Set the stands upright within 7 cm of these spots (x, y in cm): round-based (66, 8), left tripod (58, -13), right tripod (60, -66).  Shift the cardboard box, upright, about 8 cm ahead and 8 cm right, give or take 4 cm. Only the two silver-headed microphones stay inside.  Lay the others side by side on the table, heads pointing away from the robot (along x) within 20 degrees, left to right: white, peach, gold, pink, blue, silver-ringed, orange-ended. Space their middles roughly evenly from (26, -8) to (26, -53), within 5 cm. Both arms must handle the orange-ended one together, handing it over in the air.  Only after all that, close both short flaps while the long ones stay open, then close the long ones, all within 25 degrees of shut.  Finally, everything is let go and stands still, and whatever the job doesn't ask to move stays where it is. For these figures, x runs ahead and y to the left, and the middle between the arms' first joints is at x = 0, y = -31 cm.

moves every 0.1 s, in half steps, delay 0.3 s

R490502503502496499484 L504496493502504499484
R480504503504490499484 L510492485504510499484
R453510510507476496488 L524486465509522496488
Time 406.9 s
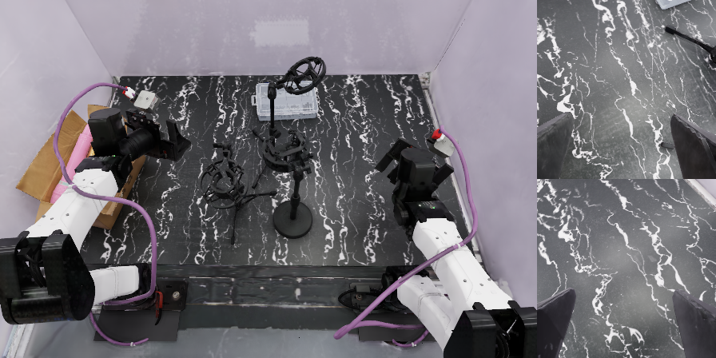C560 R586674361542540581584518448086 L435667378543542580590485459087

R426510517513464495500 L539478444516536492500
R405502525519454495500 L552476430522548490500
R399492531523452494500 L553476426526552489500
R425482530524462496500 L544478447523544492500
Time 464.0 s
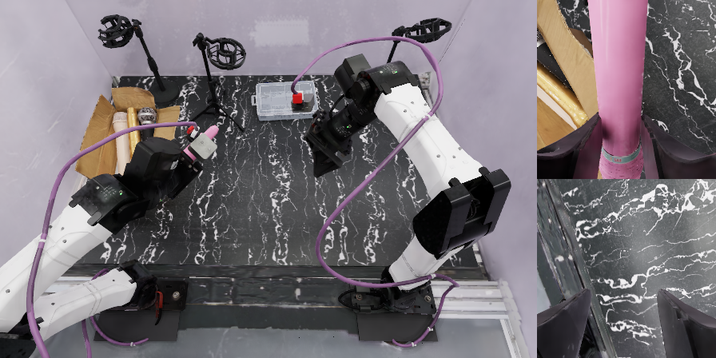C560 R521654348440580489527532591059 L445658346512561578564555447033

R432506477487492497500 L553536488527532538490
R430506479489494499500 L553540488527532538490
R429508481489496499500 L554542486525534539490
R432506485491496498500 L552542486524532537490
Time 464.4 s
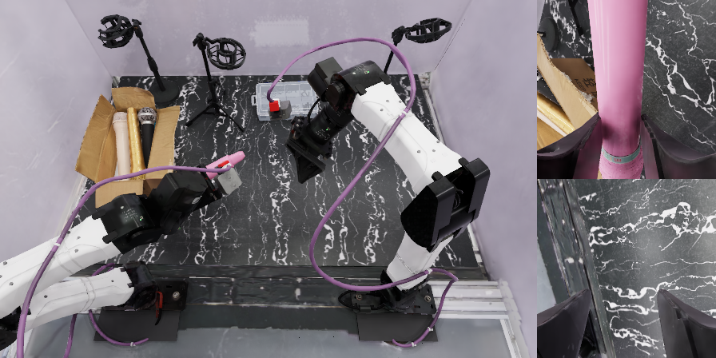C560 R511656344443580480518536592059 L454664341520556580541569441033

R433504491494496500500 L548538487522530536490
R445502496 L539530492520522528490
R458502497496500501500 L532526496517518525490
R464500497 L524524498516514521490
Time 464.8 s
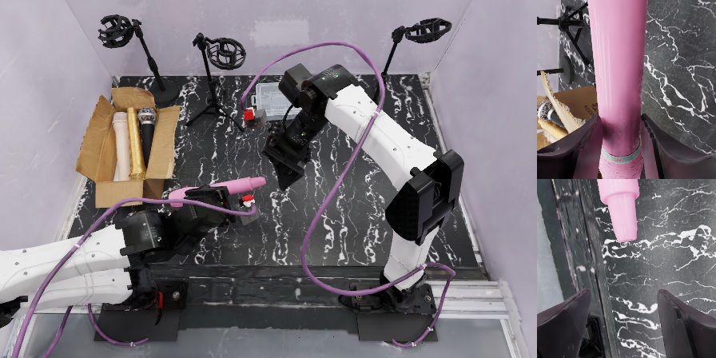C560 R501658340446580473513540591059 L463669337528553580517580442033

R467500500497502503500 L520526497513512519490
R471500499 L515526496513510519490
R473500501497502503500 L512524497511510518490
R478498502 L506522498510506516490
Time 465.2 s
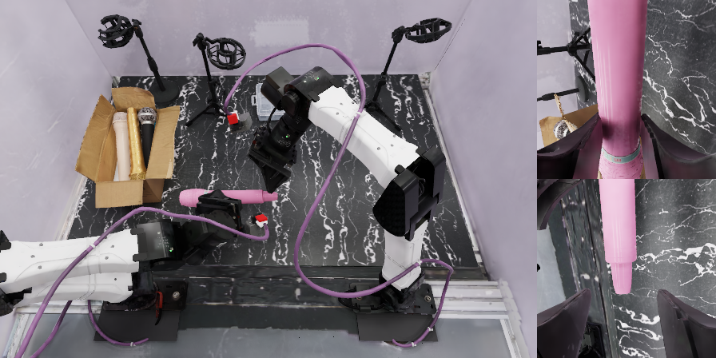C560 R495659339447579470511541590059 L469671335532550580504584446033

R478496502499500502500 L506522498510506514490
R477498500 L506526498508506514490
R477498500 L506528498508506516490
R485500498 L502524499507504513490
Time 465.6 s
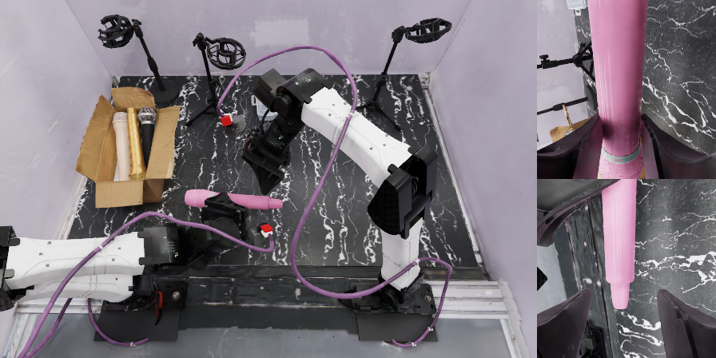C560 R492659339447579469511542590059 L471672334535549580498586448033

R490496501 L498522501505502511490
R493496504 L494518502504498509490
R493496506 L493518504504498509490
R493496506 L493518504504498507490
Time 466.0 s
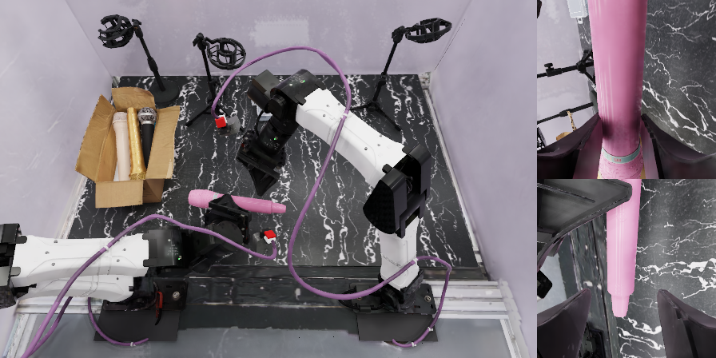C560 R490660338448579468509542590059 L473673334537549579493586450033

R493496506 L493518504504498507490
R495496503 L492516502504498507490
R497498503 L494510502503498505490
L498502501
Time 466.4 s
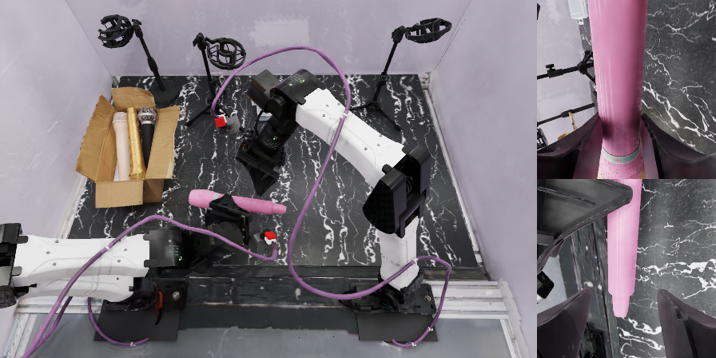C560 R490659338447579469510542590059 L473674334536549580492587451033

hold
hold
hold
hold
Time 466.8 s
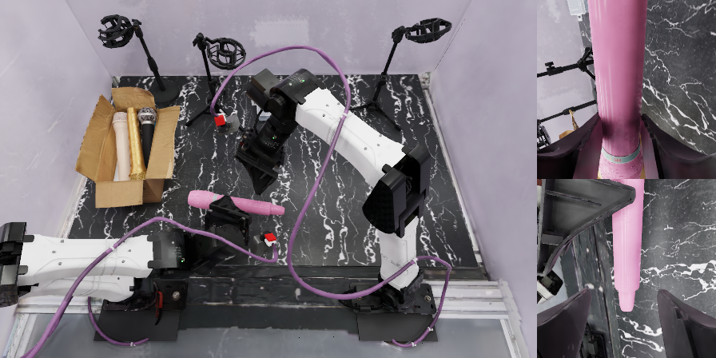C560 R489659339446579469511543590059 L472675334534548581491587452033

hold
R501508498
R501514496
R499534488
R502552475498502499500
R502560467
R497548466
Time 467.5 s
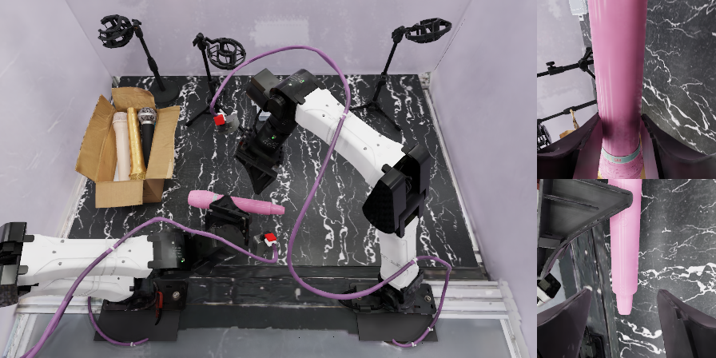C560 R489661339446578469511543590059 L472675334534548581491587452033

R491530473508500508500
R491520480511500510500
R492512486508502508500
R497506488508502506500
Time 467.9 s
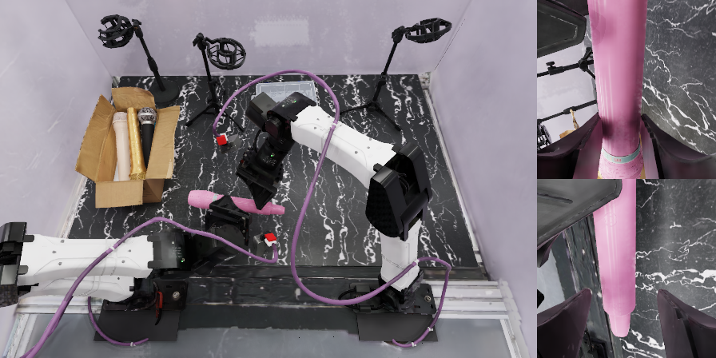C560 R490673334449579465513547587059 L472675334534548581491587452033

R500494492508500506500
R502486493507500504500
R504484491507500504460
R506484490505500503460
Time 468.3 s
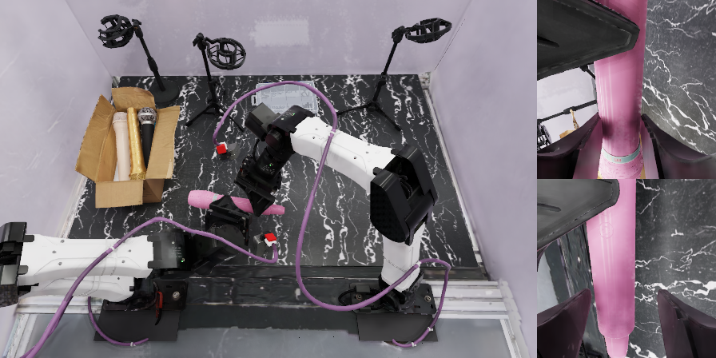C560 R488677333447578467513546588059 L472675334534548581491587452033

R508484490505500503460
R507488496506500500468
R506490498506498500468
R504492499504498499468 L498504501
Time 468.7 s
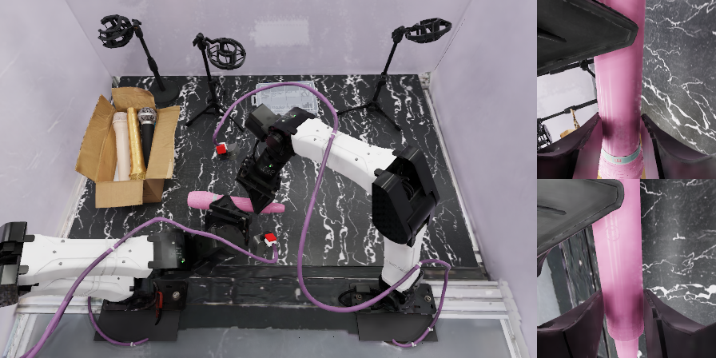C560 R488677332446577467512546588033 L472675334534548581491588453033

R501496498 L496506499497500503530
R501496498 L496506499497500503530
R501496498 L498506499497502503529
hold
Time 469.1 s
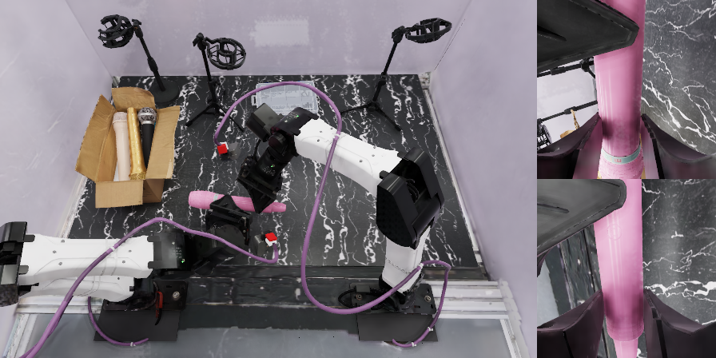C560 R488676332446578469512544589033 L473675334535547581492588453033

R502504501
R503506503 L502496501
R501504504 L501494502
R499504504 L496486493
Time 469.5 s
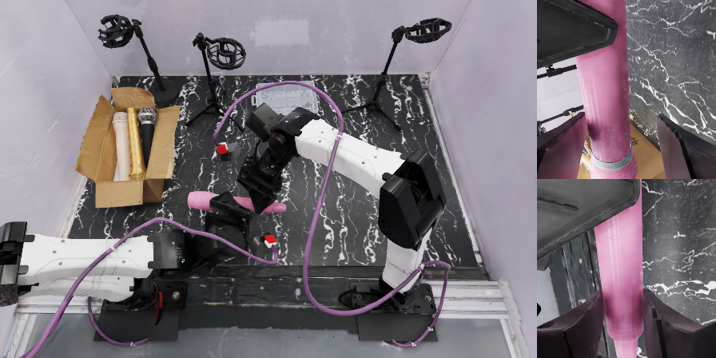C560 R489675331446578469511543589033 L472676333534549580489587451062

R497504505 L490478484
R497506505500504500490 L477460469500494494500
R499508504 L466442457500490492500
R502512506501514498490 L456436466496480485492
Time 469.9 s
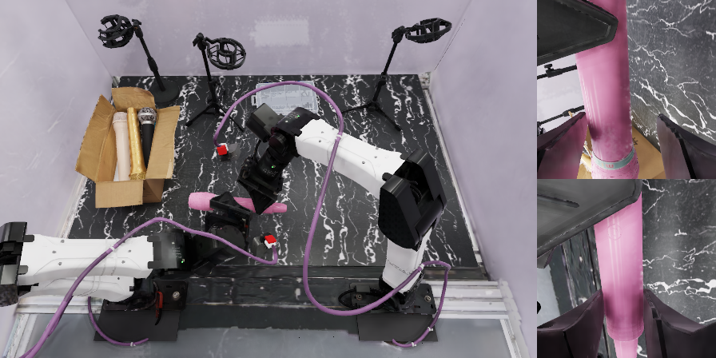C560 R489674331446578469511543589033 L472676333534550580489586451062

R503516505503522495490 L445438481495472481492
R508520506506536492490 L435460505490462476494
R510514506510544491490 L435474519489458474500
R506506509516550492490 L438480531486456471500
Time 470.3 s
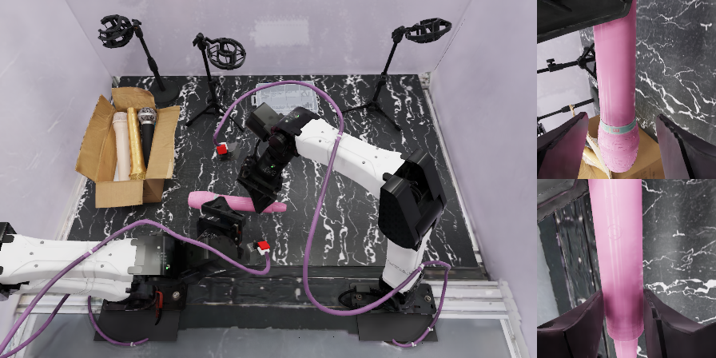C560 R489676332446579470514543589033 L468669327536549579496585448055

R501504512519554493490 L445480535487456466500
R500508515519558493490 L455480533484460463500
R503514518519560493490 L461482531483462459500
R503516520519562493490 L464482528483464459500
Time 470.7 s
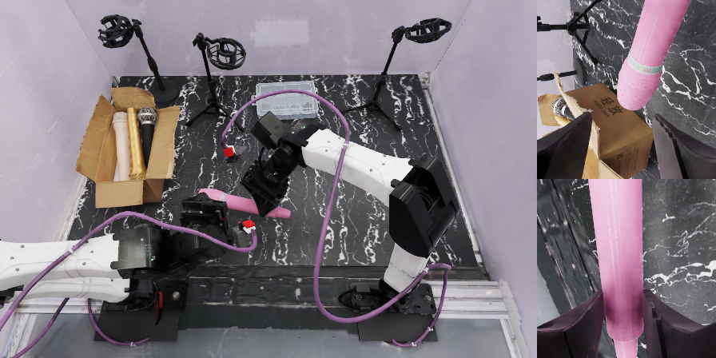C560 R492679331448584484534537586033 L458667331524551583517581445055

R503514520519562493490 L466482530484464457500
R504512522521562492490 L468482529485466458500
R504512522521562492490 L470482529484466457500
R506512523521564492490 L471480530484468457500
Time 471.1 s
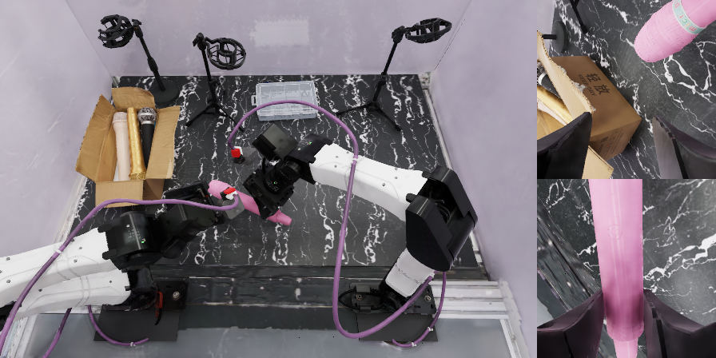C560 R494682331453588502557529577033 L450666336514554583543572445055

R508514523521564494490 L473480530484468457500
R510512524521564494490 L475480529484468457500
R512512524523564494490 L477480531484470457500
R512510524523564494490 L479482530485470458500
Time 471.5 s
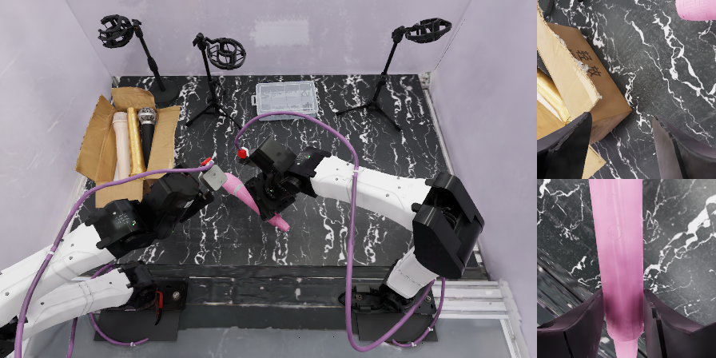C560 R495685332462590519576519562033 L442666341507559580566558452055

R514512523525566491490 L478484533485470458500
R518516522525566491490 L480486532485470458500
R525522522522566488490 L478484535487470458500
R528528520519564485490 L478482535487470458500
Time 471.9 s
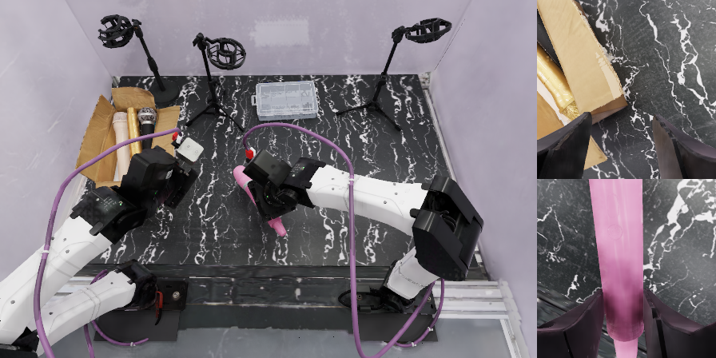C560 R496687333473590534590511542033 L435664346502564577584541464055

R532532519518564483490 L478478535489470457500
R527524518517552485490 L473478540489468457500
R519510518518542489490 L469480546486468456500
R515500519515530494490 L458480552487468458500
